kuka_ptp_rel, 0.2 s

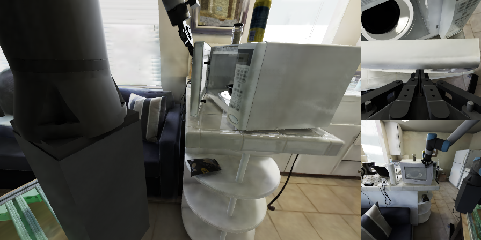R joints -183 -84 129 -151 -111 69, 487 23 858, 24 -37 -90, -95 -29 -14, 1. Camera -123 -258 857, 80 42 -43, 48 -88 4

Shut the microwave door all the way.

PTP_REL {A1 -3.38, A2 1.12, A3 -0.30, A4 -2.97, A5 0.86, A6 -8.53}
GRIP(0.2)
